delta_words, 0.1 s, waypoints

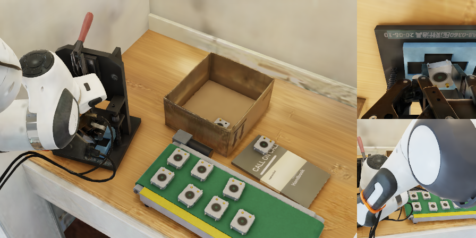R -223 842 706, 9 95 29, -96 0 30, 37. Camera 899, 0 74 67, 100 0 0

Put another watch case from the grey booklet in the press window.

R up 1 near 2 tipaway 0 close 17
